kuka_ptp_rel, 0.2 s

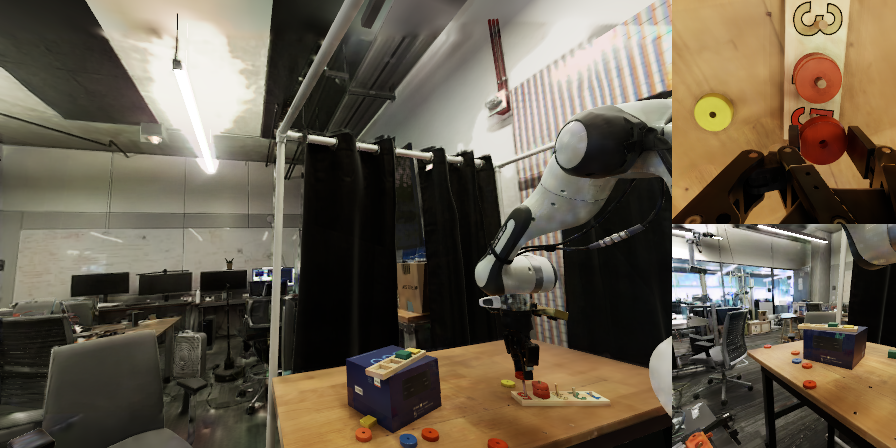R joints -40 8 11 -126 -1 134 -89, 475 -268 74, 0 0 -100, -87 49 0, 36. Camera -57 508 389, 90 -40 15, -40 -92 -5

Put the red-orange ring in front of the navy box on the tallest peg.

PTP_REL {A1 0.02, A2 0.47, A3 -0.02, A4 -0.18, A5 -0.13, A6 0.64, A7 0.10}
GRIP(0.1)
